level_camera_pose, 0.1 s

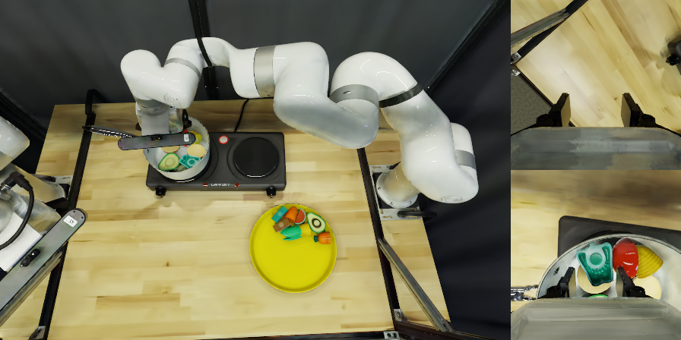R -245 748 433, -6 100 0, 99 6 13, 51. L -395 600 111, 0 100 0, 57 0 82, 59. Camera 886, 1 91 40, 100 -1 0
R439687358494600500599506513051 L401650278500600500557500582059

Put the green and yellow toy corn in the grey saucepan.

R439681358493600500599506513051 L401650278500600500557500582060
